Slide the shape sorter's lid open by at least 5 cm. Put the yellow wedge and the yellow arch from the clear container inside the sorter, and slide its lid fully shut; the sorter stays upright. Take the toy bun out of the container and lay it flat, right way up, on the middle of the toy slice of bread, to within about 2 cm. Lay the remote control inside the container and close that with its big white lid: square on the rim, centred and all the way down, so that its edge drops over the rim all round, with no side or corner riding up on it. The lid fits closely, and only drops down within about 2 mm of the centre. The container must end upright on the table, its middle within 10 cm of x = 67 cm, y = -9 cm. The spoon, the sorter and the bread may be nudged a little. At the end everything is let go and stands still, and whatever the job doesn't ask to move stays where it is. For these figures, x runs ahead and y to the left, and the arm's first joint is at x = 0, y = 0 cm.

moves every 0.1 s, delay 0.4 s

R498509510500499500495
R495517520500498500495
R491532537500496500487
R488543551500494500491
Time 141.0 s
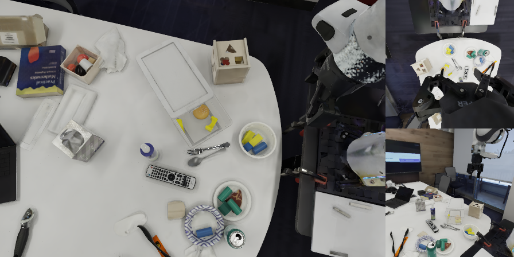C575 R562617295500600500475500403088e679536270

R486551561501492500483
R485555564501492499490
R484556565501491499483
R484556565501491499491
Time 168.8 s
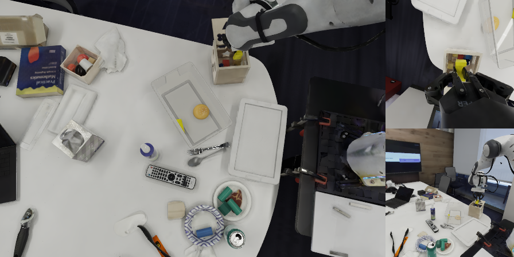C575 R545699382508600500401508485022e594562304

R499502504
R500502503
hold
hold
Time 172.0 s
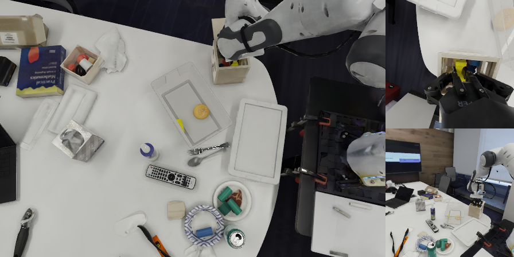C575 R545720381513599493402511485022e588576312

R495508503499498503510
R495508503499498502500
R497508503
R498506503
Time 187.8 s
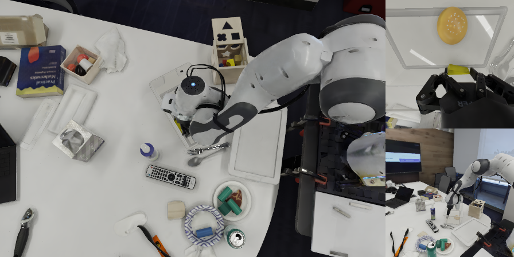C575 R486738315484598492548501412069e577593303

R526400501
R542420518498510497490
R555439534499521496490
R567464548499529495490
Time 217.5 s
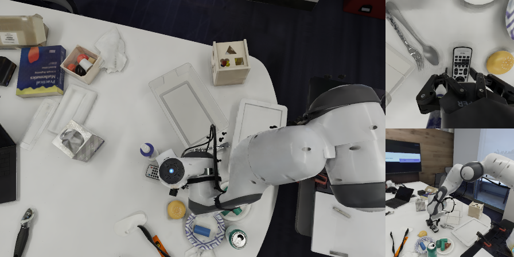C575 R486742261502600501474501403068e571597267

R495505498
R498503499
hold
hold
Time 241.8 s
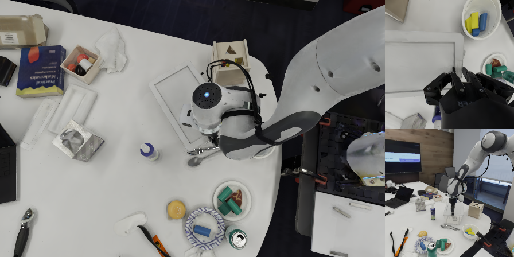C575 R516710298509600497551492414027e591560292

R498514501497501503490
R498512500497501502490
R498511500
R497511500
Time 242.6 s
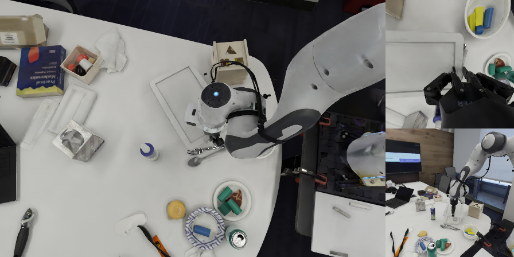C575 R517714299503600496550494414027e591561294

R499507499
R499507499
R499501499499500499490
R498495499498500498490
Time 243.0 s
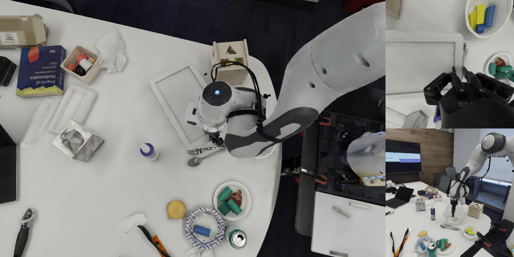C575 R516715299502600494550494414027e590562295

R498489500497500497490
R497484500497500496490
R494481500498500494490
R492479500499500492490
R489478500500499492490
R487478500501500492490
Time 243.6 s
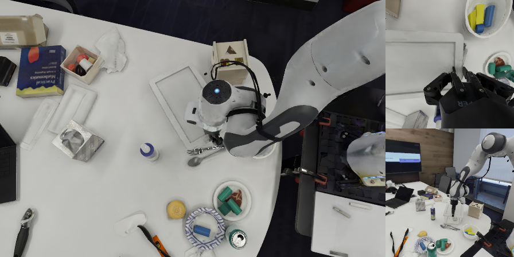C575 R516714299503600493550492414027e591562295

R490483499501500494490
R492487499501500496490
R494491499501500497490
R495493499
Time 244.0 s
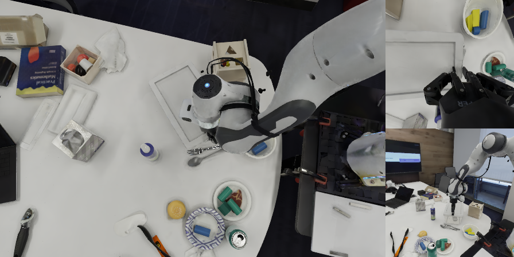C575 R515711300509599491549488414027e591562296

R495494499
R495494499
R495495499
R497497500
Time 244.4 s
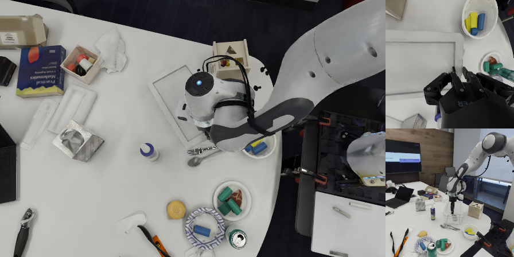C575 R514709300512599490550486414027e591562296

R499499502
R500500503
R501501502
hold
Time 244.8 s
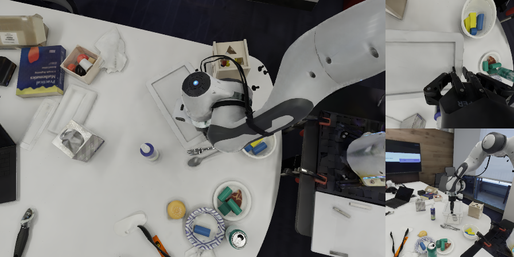C575 R513707299513599490550485415027e590562295

hold
hold
hold
R500504501
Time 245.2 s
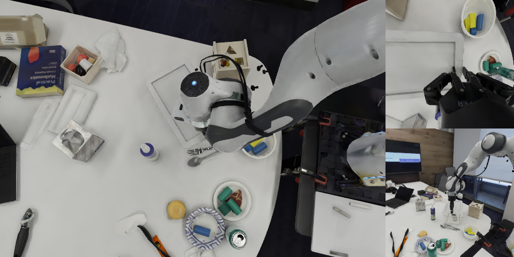C575 R513707299514599491549485414027e590562294

R500507501
R500509501
R499511502500500501490
R498508502
R496506502
R497503499
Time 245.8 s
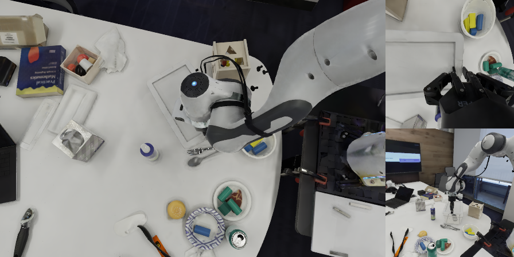C575 R513708299514599491549485414027e590562295

R499503497
R501503495
R502504493
R503507494501500503490
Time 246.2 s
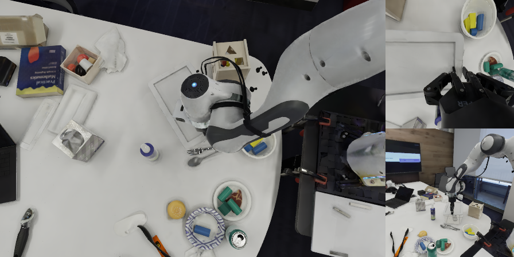C575 R514710299515598491549485414027e589563295

R503509496502500503490
R504511497502500503490
R504511498503499503490
R504509498502499502490
R504507498
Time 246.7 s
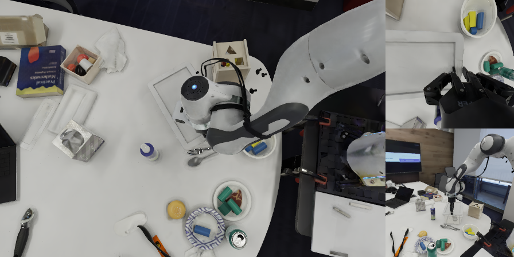C575 R514711298514599491548485414027e589564294

R504505498
R504504499
R504504499
R504504499
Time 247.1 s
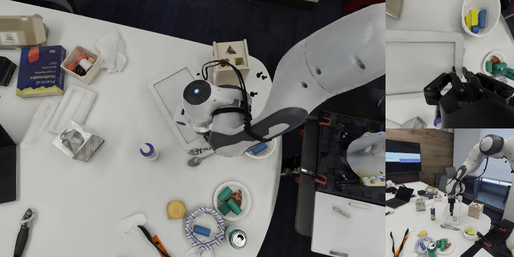C575 R513712298513599493548488413027e588564294

R503502498
R502501498
R502500499
hold
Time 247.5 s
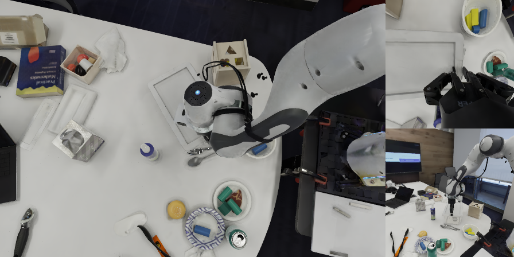C575 R514713298512599494549488413027e588564293

hold
hold
hold
hold
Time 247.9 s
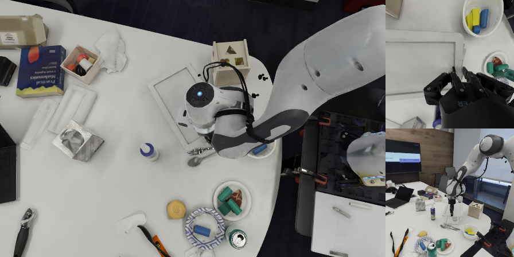C575 R514714298512599494549489414027e588564294

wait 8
R502499500
R504499502
R505499503
R506500504
R505502504499500502490
R503505504498500504490
R501507504497500506490
R501509503496499506490
R501507503497499505490
R500506503498499503490
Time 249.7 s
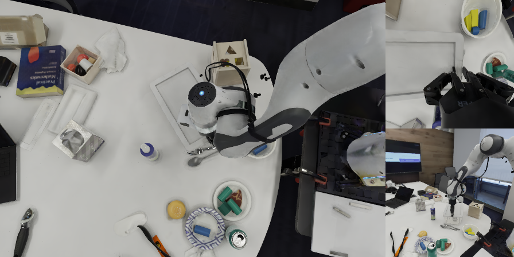C575 R516714298512599493549488413027e589564294

R499505503
R499505503
R499505503
R499505503
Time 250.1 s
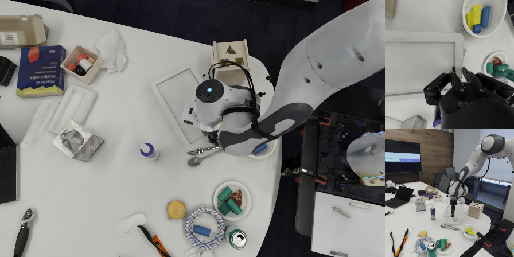C575 R516715298507599490549488413027e590564297

R499505503
R499505503
R498505503
R497505503
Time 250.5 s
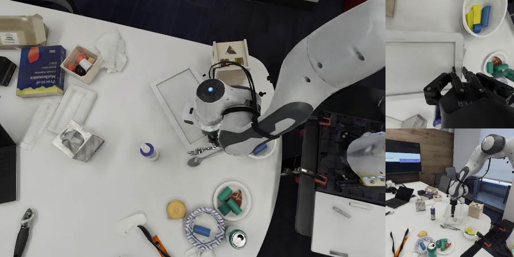C575 R516715298506599490549488413027e590564297

R496505503
R495505503
R495505503
R495505503
R495505503
R495505503
R495505503
R495505503
R495505503
R495505503
R498504502499499501523
R500503500499499501523
R500503500499499501523
R499503502500499501515
R499488504501499502506
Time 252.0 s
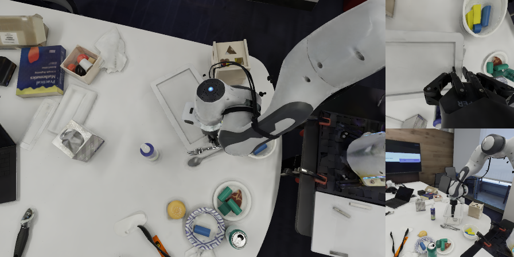C575 R516715298506599490549488413027e590564297

R499474505
R499453505504499503500
R498435504507500504500
R500429503508500504500
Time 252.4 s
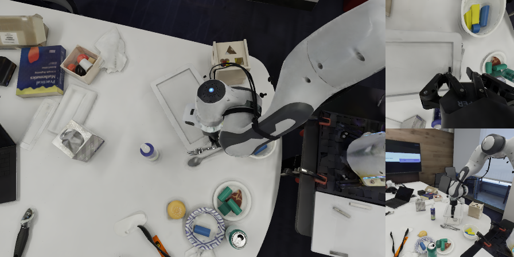C575 R517716297507599489549487414050e590563297

R503429501509500503500
R505445502508501502500
R505460504507501501500
R505478506505501500500
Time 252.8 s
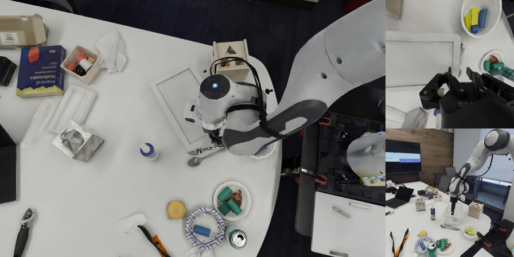C575 R516706298503600492550491414050e595557295

R503489507504501500500
R501495507504501499500
R499496507503501499500
R497495506503501500500
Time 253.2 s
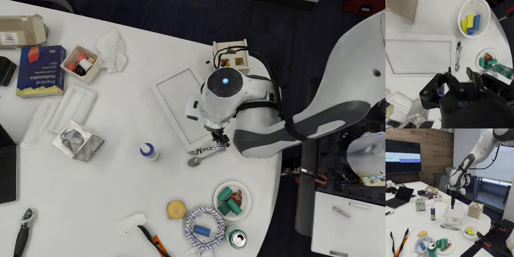C575 R516691297500600496550497414050e603548290

R496495505503501500500
R496495504
R496495502
R497497501
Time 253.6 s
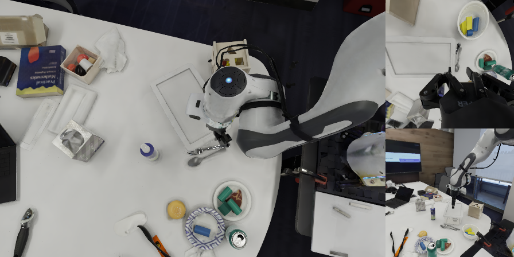C575 R517689297500600497550498414050e605547289

R498498501
R498500501
hold
hold
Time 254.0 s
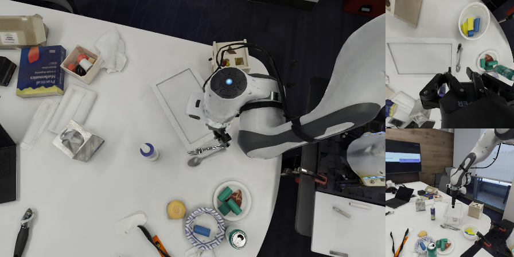C575 R517688298500600500550500413050e605546288

hold
R499502500
R499502500
R499502500
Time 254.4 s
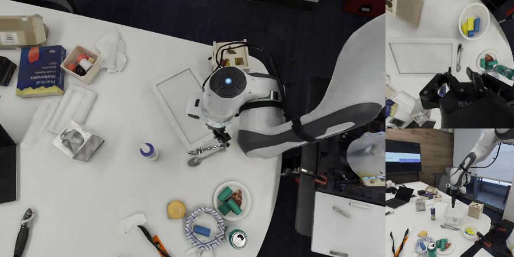C575 R517688298500600500549500413050e606546288

R499502500
R499502500
R499502500
hold
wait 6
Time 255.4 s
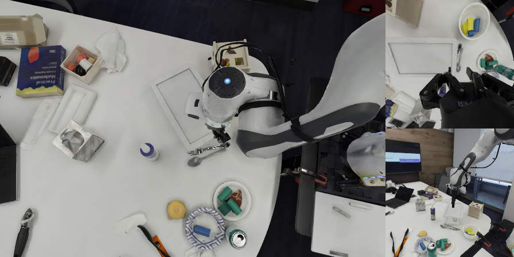C575 R517688298500600500549500413050e605547288

hold
hold
hold
hold
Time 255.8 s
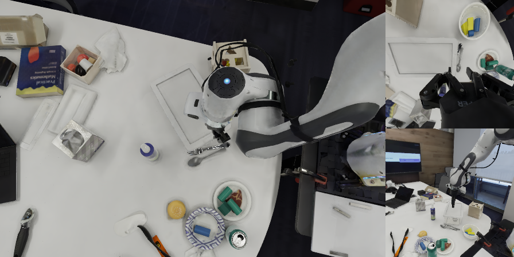C575 R516688298500600500549500413050e605547288

hold
hold
hold
hold
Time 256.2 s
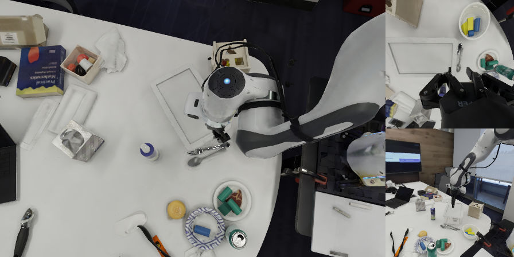C575 R516688298500600500549500413050e605547288

hold
hold
hold
hold
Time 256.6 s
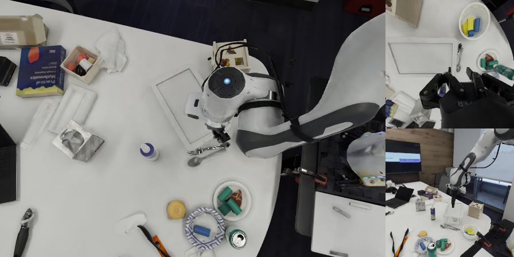C575 R516688298500600500549500413050e605547288

done
